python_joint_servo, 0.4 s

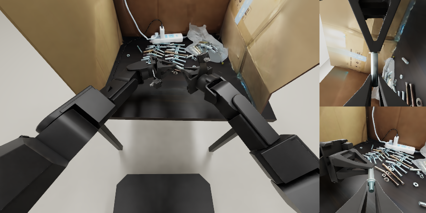R joints -16 20 30 -92 -26 5 21, 615 -74 145, 80 55 -25, 57 -82 0, 12. L joints 40 -8 -45 44 -46 8 57, 656 -37 131, 21 -98 7, -21 -11 -97, 10. Torso joints 60. Base. Camera 220 25 555, 50 0 -87, -1 -100 0
right.servo_j([-0.282, 0.355, 0.525, -1.610, -0.459, 0.093, 0.365])
right.gripper.move(0.012)
left.servo_j([0.690, -0.144, -0.785, 0.774, -0.794, 0.136, 0.996])
left.gripper.move(0.010)
torso.move(0.060)
base.move(0.000, 0.000, 0.000)

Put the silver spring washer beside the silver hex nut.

right.servo_j([-0.230, 0.392, 0.504, -1.682, -0.462, 0.089, 0.379])
right.gripper.move(0.005)
left.servo_j([0.690, -0.144, -0.785, 0.783, -0.793, 0.128, 0.992])
left.gripper.move(0.000)
base.move(0.000, 0.000, 0.001)
